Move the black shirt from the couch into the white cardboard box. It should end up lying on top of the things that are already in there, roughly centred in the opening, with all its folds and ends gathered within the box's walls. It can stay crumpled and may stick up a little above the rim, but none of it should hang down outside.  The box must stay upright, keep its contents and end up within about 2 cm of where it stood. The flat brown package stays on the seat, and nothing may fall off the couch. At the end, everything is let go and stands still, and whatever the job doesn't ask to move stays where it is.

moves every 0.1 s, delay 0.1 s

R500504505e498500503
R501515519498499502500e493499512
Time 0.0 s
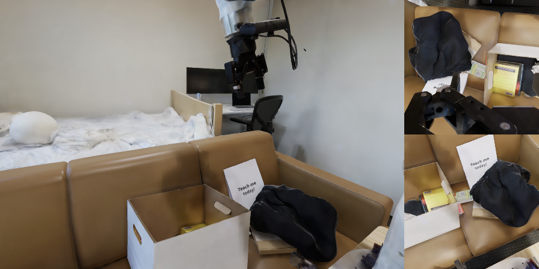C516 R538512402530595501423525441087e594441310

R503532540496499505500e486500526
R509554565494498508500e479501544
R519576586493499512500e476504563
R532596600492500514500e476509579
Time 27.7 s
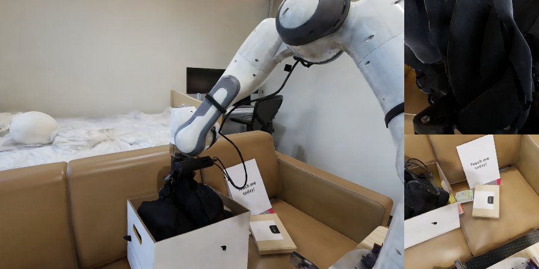C516 R480611420495600502420497440018e559473369

R520507488500502496490
R519507489500502496490
R519507489501502497490
R518506490501502497490
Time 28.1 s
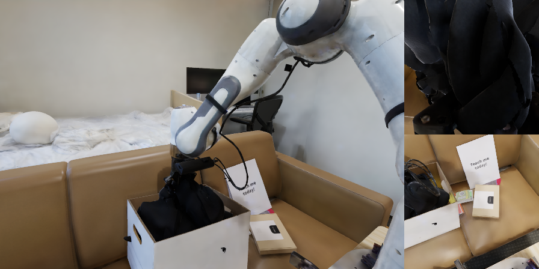C516 R481612419495600502420498440018e560472369

R514504491500501497490
R510502493
R507501495
R505502496
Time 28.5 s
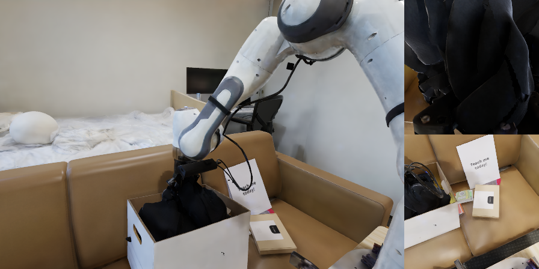C516 R484613418497600503419499441018e560471368

R503502497
R502501498
hold
hold
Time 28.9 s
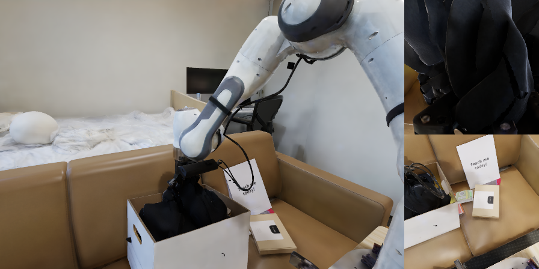C516 R485613417497600503419500441018e560471367

hold
hold
hold
hold
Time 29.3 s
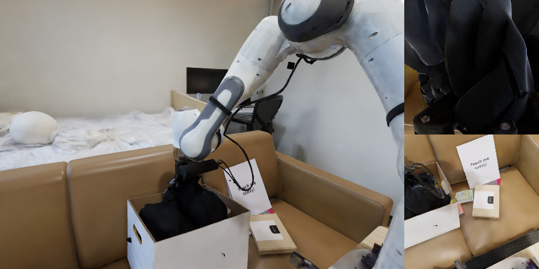C516 R485613417498600503419500441018e560471367

hold
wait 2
R498500500
R498500500
R498500500500500500540
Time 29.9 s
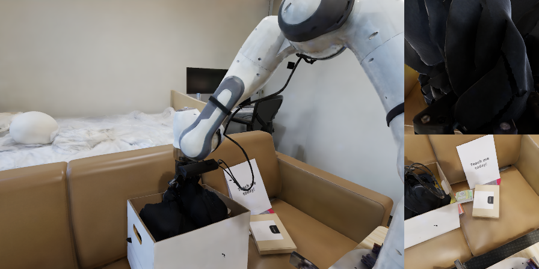C516 R485613417498600503419500441018e560471367

R498500500500500500540
R497500501500500501540
R495499502501500502540
R494499502501500502540
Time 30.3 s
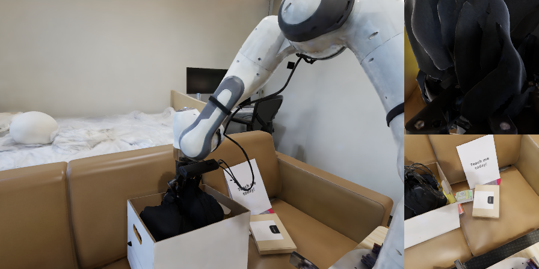C516 R486613416500600502419501441040e560471367

R494499502501500502540
R494499502501500502534
R494499502501500502524
R494500502501500502515
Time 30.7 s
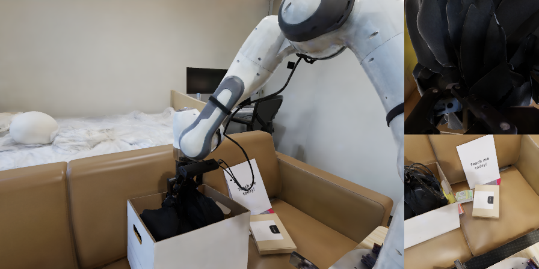C516 R486613416500600502419501441076e560471367

R495500502501500502506
R498501501
hold
R501502501
